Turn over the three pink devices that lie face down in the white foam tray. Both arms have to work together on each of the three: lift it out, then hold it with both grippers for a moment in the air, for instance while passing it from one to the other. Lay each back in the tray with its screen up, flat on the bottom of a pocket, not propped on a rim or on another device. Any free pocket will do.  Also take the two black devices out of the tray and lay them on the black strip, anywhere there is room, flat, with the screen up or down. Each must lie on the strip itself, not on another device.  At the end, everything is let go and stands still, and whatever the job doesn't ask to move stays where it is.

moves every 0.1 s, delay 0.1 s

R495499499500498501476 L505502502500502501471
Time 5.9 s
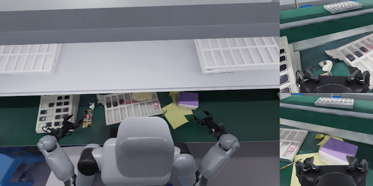C568 R606787326469559575592500538090e573768201 L378788320529559576594500465089e409763196

R491499497501496501476 L510504505499503501471
R492500497501496501483e511485484 L510504505499503501480e489491496
R491501496500496502500e515479480 L510503506499503501495e487489494
R490504492499494501500 L512506504498504502500
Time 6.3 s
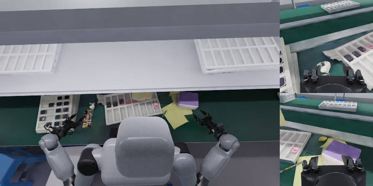C568 R603786326465557574591501542067e575766199 L381789322530560574592500462061e406762196

R490502494500494501500 L513506505499504502500
R489500495500495501500e513482487 L513506506499504501500
R489500496500495501500e516477483 L513505507499504501500e489494501
R489503493499494501500 L512504507499504502500e488493501
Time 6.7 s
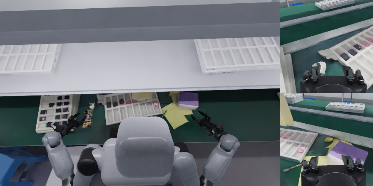C568 R599785324458555572587502549066e579760194 L386791324533562571590501457061e403760196

R491502495500495501500 L512505504498504502500
R491500496500495501500e513481489 L511505504499503501500
R489500496500495502500e517476487 L512505506499503501500
R490503493499495501500 L512505507499504502500
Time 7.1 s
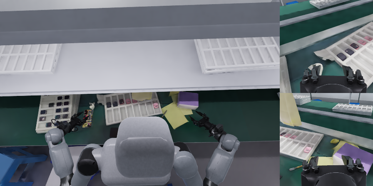C568 R595785323452553570583502555066e584754191 L391794326536564568588502452061e400759196

R490502494500495501500 L512504507499504502500
R489500495501495502500e512484494 L512504506499504501500
R489500496500495502500e515480493 L513504506499504501500
R490504493499494501500 L512505507499504502500
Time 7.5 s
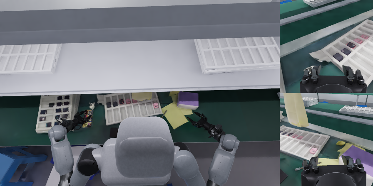C568 R590784321446551567579503561066e588749189 L396795329538566565585503447061e397759199

R492501496500495501500 L511505506499503502500e490496505
R492500496500496501500e511485497 L511504506499503501500e490495505
R490500496501495501500e514481496 L512505505499504501500
R489502494500494501500 L512505506499504501500
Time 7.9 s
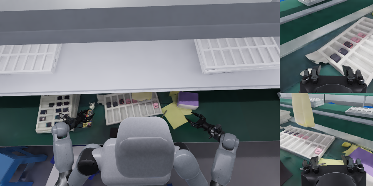C568 R586784319441550563574504567066e592744188 L401797331540567562582504443061e393758201

R490502495500495501500 L512505506499504502500
R489500496500495502500 L512505506499503502500
R489500496500495502500e514482499 L512505507499503502500
R490499496501495501500e516479499 L513505507499504501500
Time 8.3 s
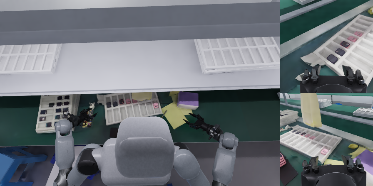C568 R582784318435548559569505572066e595741188 L406800334542569559579505439061e390758204

R491503493499495501500 L511504506499504501500
R491502495499496501500 L509505505499503502500
R490500496500495501500 L510505506499503502500
R489499496501494502500e514484502 L512505506499504501500
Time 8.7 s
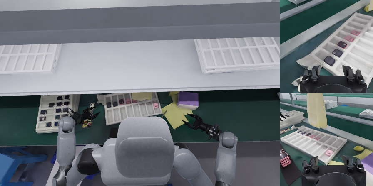C568 R578784316431547555564505576066e599736188 L410801336543571556576505435061e387758208

R489499496501495502500e516481503 L512505507499504501500e489497512
R490503494499495501500 L512505507499504502500e489496513
R490501495500495501500 L512505506498504502500
R489499496501494501500 L512505506499503502500
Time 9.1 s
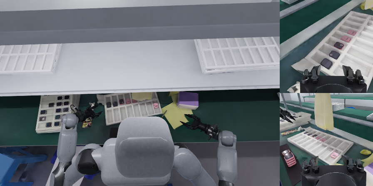C568 R574783314426545550559505581066e603731189 L415803339545573552571505430061e384757213

R491499497501495501500e513485505 L509504506499503501500
R491499498501496502500e515482505 L510505505499503501500
R490502494499495501500 L510505506499503502500
R490501494499495501500 L512506506499504501500
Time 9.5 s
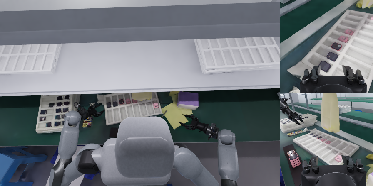C568 R570782313422542546553505585066e607727191 L420805341546574549568506427061e381757218

R489500495500495501500 L511505507499504501500
R489500496501495502500e513487508 L511505506499504502500
R489499496501494502500e515484509 L512505506499504502500
R490502494499494501500 L512505506499504502500
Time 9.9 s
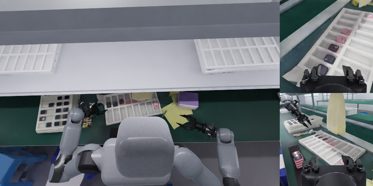C568 R566782311418540541547505588066e610725193 L425807344547576545564506423061e380758224

R491500496500495501500 L510505506499503501500
R491500496501496501500 L510505506499503501500
R490499497501495501500e512488509 L510505506498503502500
R489499497501495502500e514485512 L511505506498504502500
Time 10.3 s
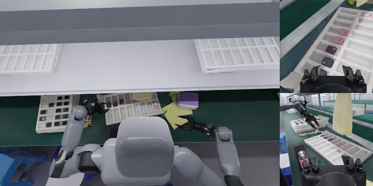C568 R562781310415538536540505591066e613722196 L429809346548577541560506420061e379759230

R489501495500494501500 L512505507499504502500
R490501494499495501500 L512506506499504501500
R490499495500495501500 L512505506499504501500
R489499496501494502500e511490512 L511505507499503502500
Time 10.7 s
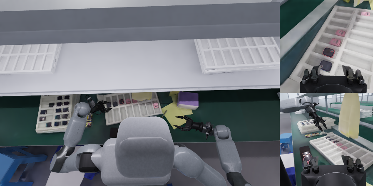C568 R558781308412537530534505594066e617719200 L434811349549579537555505417061e378759236

R490498497501495502500e512487513 L510504506499503501500
R491502496500495501500 L511504505499503501500
R490501495500495501500 L511505506499503502500
R490499496500495501500 L513505506499504501500
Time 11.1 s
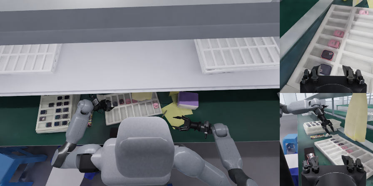C568 R554781306409534524527504596066e621716205 L439813351548581534551505414061e379761242

R489498497501495501500e510491513 L512506507499504501500e509508515
R488498497501495502500e511489515 L512506507499504502500e510509515
R488500494500494501500 L513505507499504501500
R489500495500494501500 L512504507499503501500
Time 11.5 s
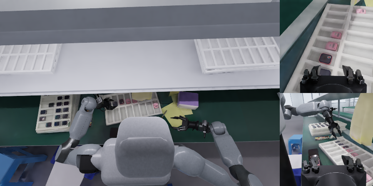C568 R550780305407532518520503598066e624713209 L444815354549582529546505411061e381763249

R491499496501495501500 L510504505499503501500
R491499497501495501500 L511504505499503501500
R491499497501495502500e509490516 L511506507499503502500
R490498497501495502500e509489517 L512506507499504502500
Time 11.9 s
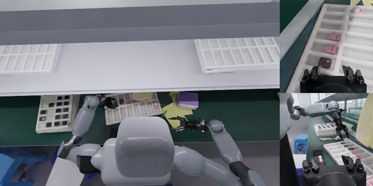C568 R546779303405530512513502599066e626713213 L448817356549583526542504409061e383764255

R491501494499495501500 L512505506499504501500
R490500495500495501500 L512505506499504501500
R490500496501495501500 L512506506498504502500
R490499497501495501500 L512506507499504502500
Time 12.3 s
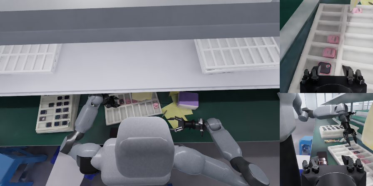C568 R542779301404528506506502600066e628710219 L453819358548585521536503407061e386765261

R491499498501496501500 L510504506
R493498499 L508505505499503501500
R495498499500498501500 L508507506498503501500
R496499499e503496508 L508507506499503501500
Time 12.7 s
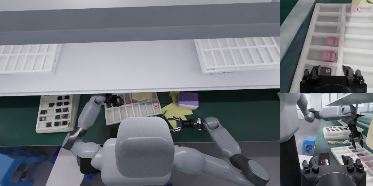C568 R540779301404528502502501600066e629710223 L457821360548586519532503405061e388765266

R497500499500498500500 L507506504499503501500
R497500498 L506505504
R497499499500498501500 L505505505500502501500
R497500499 L505505504500502501500
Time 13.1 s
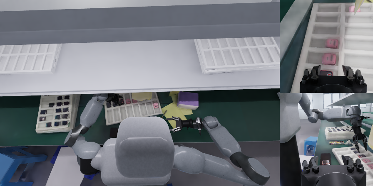C568 R538779300404527499500501600066e630709225 L460824362548587515528501404061e390765271

R499501499 L505504503499502501500
R499500500 L504503502e500496510
R499500500501499500500 L504503503500502501500e499495509
R498500500 L502503503
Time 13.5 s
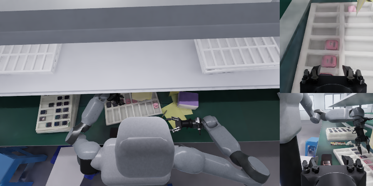C568 R537779300403526498498501600066e631708227 L462825363547587513526501403061e391765274

R498500500 L502503503
L502502502500501501500
L502502502
L502503503499501500500
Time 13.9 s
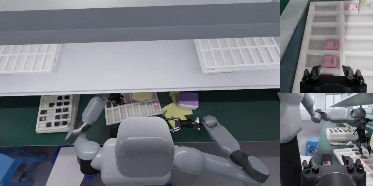C568 R537779300403526498498500600066e631708227 L463826364546588512524501403061e392764276

L502504502
L502504502500501501500
L503504502e499495507
L503503503500502500500e499495508
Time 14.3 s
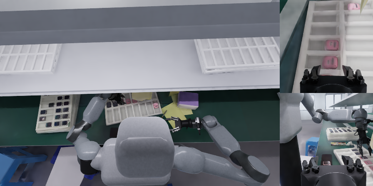C568 R537779300404526498498500600066e631708227 L464828365546588511523500403061e393764277

L500504503
L501503502499501501500
L502502500
hold
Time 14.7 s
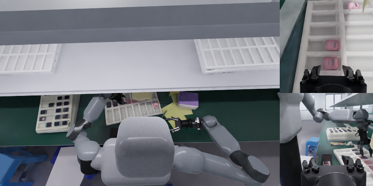C568 R537779300404526498498500600066e631708227 L465829365546588510521500402061e393763279

hold
hold
R501500500e501499502
R503500500500499499500e502496505
R506501501499498498500e503493509
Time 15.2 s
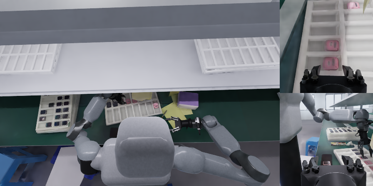C568 R537779300404527497497500600066e631708228 L465829366546589510521500402061e393763280

R509502502499497497500e504490513
R510503503499496496500e505487518
R509503504499494496500e505486523
R507502504499493496500e505486528
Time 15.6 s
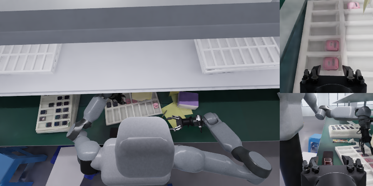C568 R540779301405531493493501600066e632704233 L465829366546589510521500402061e393763280

R503502506500492496500e505488532
R497502506499491498500e504492536
R491501508499490500500e502498540
R484501509499490502500e500504542
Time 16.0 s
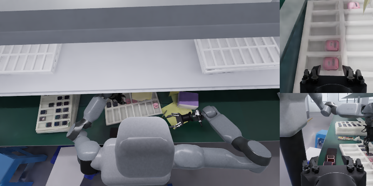C568 R540779304408534482482501598066e634700246 L465829366546589510521500402061e393763280

R476501509499490504500e498511542
R469500507499490507500e496519541
R463499506499491510500e493528537
R459498505498493512500e491535532
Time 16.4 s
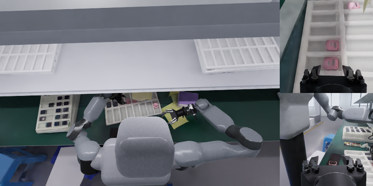C568 R530778308409528470469499595066e632705262 L465829366546589510521500402061e393763280

R456496504498495514500e488541527
R456493504498497516500e486546520
R458491504497499517500e484550512
R461490505496501518500e482553504
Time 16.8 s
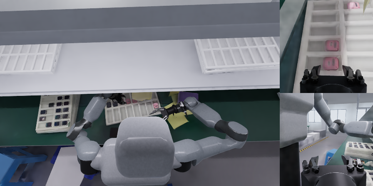C568 R513775310407509464463494593066e627721271 L465829366546589510521500402061e393763280

R467490507495504518500e480553496
R473491509495506518500e479551488
R481492510494508518500e479547482
R488493511494510516500e479543476
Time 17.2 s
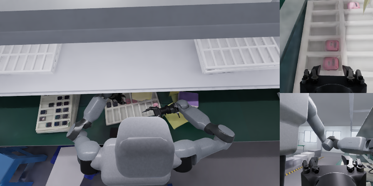C568 R501770314406484470471492595066e620740269 L465829366546589510521500402061e393763280

R494497511494511514500e480537472
R500499510494511513500e481532471
R504501509494510511500e482527472
R507503509495510509500e485521474
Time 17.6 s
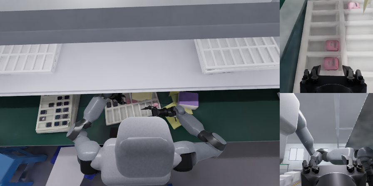C568 R499767318408464485486495599066e612754260 L465829366546589510521500402061e393763280

R507504507496509507500e488515478
R507504504497506504500e491511483
R505503502498504503500e494506489
R503502501e497503495
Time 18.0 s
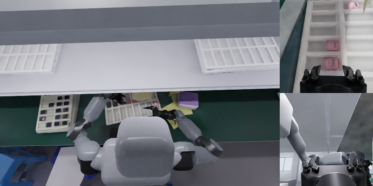C568 R501768321410456496496499600066e608760252 L465829366546589510521500402061e393763280

R501502500
hold
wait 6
L502502502
L504505503
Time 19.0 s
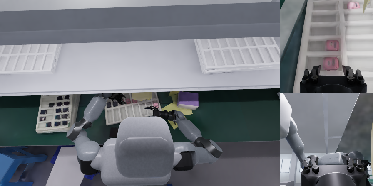C568 R502769321411455498498500600066e608761251 L465829366546589510521500402061e393763280

L507508503
L509509503
L511510503
L508508503500501500500
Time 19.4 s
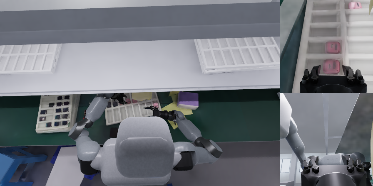C568 R502769321411455498498500600066e608761251 L468832367546589509521500402061e396764281

L505510503
L503512504
L504514502
L502511501
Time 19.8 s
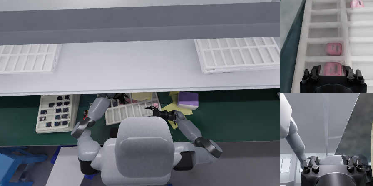C568 R502769321411455498498500600066e608761251 L471836368546589509520500402061e399766283

L500508500
L499505500500500500478
L500503500500500500478
L500501500501500500485
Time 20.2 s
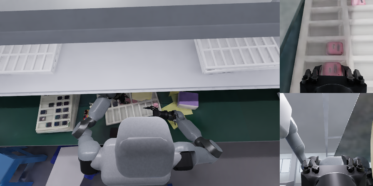C568 R502769321411455498498500600066e608761251 L471839369546589509520500402052e400766283

L500501499501500500490
L500501499500500500489
L500501499500500500490
L500497499
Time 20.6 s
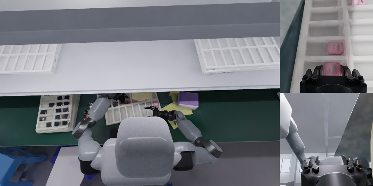C568 R502769321411455498498500600066e608761251 L471839369546588510520500402050e400766283

L500492499
L500487500
L500484502
L500483502
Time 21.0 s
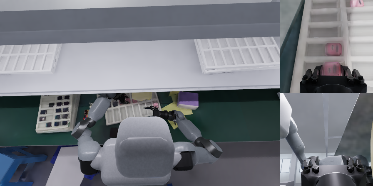C568 R502769321411455498498500600066e608761251 L471836368545589509520500402050e399766283

L499483502
L500483501500500499490
L500483500500500498490
L500483499
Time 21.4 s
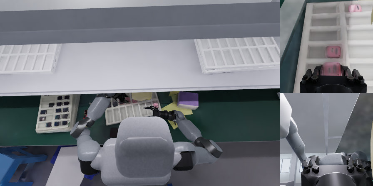C568 R502769321411455498498500600066e608761251 L471830368546588509520499402050e397764283

L500483499501500498490
L501488500
L500491496501500497490
L500490490500501494490
